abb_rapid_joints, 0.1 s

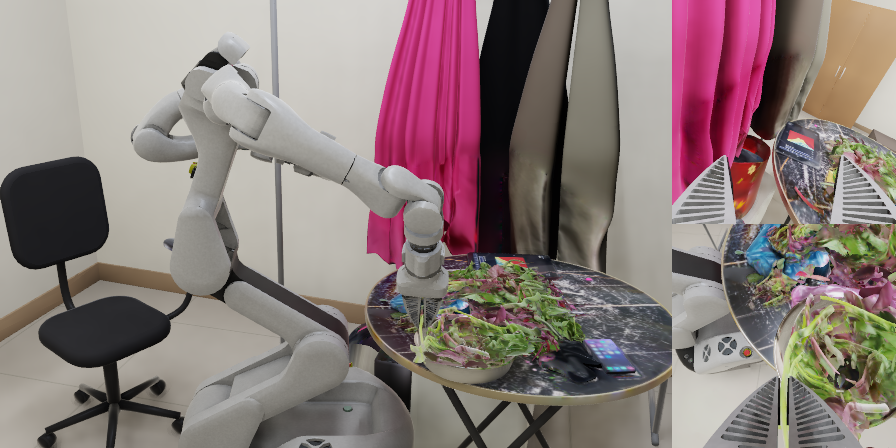R joints 60 -80 -158 -82 35 6 63, 300 -421 125, 7 40 -92, 99 -17 0, 9. L joints 140 -18 -9 -167 -17 30 -12, 222 259 229, 94 0 -34, 12 -94 32, 118. Base. Camera 123 -1805 852, 0 94 -34, 100 0 0
T_ROB_R: MoveAbsJ [60.0,-80.2,-158.0,-82.3,34.7,6.0,63.2], vmax, fine, tool0;
T_ROB_R: g_MoveTo 8.5;
T_ROB_L: MoveAbsJ [140.0,-18.1,-9.0,-166.5,-16.8,30.0,-11.6], vmax, fine, tool0;
T_ROB_L: g_MoveTo 118.5;
Set_base [0.0,0.0,0.0];

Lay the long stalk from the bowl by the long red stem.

T_ROB_R: MoveAbsJ [64.7,-81.3,-159.3,-90.4,34.1,-3.1,61.6], vmax, fine, tool0;
T_ROB_R: g_MoveTo 6.2;
